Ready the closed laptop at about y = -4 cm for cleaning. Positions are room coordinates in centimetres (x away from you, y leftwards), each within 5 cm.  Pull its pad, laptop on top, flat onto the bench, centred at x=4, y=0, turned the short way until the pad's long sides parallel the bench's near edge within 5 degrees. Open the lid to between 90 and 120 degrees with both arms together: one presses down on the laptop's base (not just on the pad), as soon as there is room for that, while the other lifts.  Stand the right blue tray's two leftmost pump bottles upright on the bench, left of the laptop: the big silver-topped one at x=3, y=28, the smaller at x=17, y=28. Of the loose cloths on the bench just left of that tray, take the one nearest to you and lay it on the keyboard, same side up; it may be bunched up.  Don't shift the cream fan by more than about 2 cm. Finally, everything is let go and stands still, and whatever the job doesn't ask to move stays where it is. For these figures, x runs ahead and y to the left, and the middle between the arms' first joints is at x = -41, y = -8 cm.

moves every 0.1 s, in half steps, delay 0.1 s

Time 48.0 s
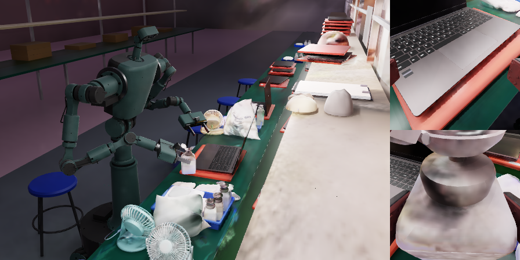C520 R495679650590541515516500401065e365674615 L512686752546544423414500449085e424673853

R477558549498492501490
R490562525
R496562506
R499544498
R500528500
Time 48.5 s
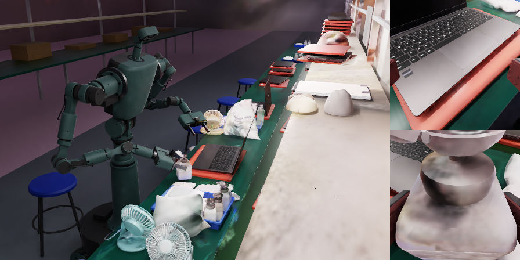C520 R491694659588542520523499403065e359673616 L512686752546544423414500449085e424673853

R501520502
R500516500
R500508500
hold
hold
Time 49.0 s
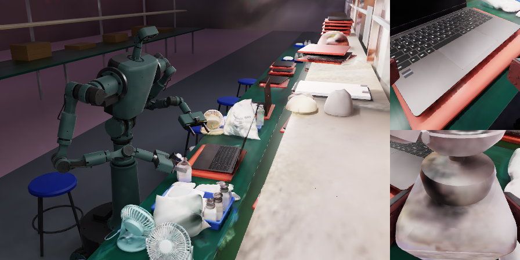C520 R491696659589541521523500403065e358673618 L512686752546544423414500449085e424673853

hold
R500500500500500500514
R500500500500500500513
R500500500500500500507
hold
hold
